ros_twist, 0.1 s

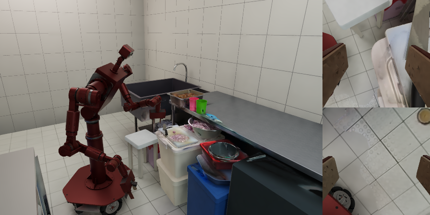R 429 -398 -139, 33 2 -94, 0 -100 -3, 74. L 505 249 109, -10 36 -93, 96 27 0, 51. Base. Head 0 39. Camera 755 -1532 908, -11 93 -34, 99 12 0

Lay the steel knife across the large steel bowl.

right_twist: {linear: {x: 0.000, y: 0.000, z: 0.000}, angular: {x: 0.00, y: 0.00, z: 0.00}}
right_gripper: {position: 0.074}
left_twist: {linear: {x: 0.000, y: 0.000, z: 0.000}, angular: {x: 0.00, y: 0.00, z: 0.00}}
left_gripper: {position: 0.051}
cmd_vel: {linear: {x: 0.045, y: -0.023}, angular: {z: 0.00}}
head: {pan: 0.00, tilt: 0.00}
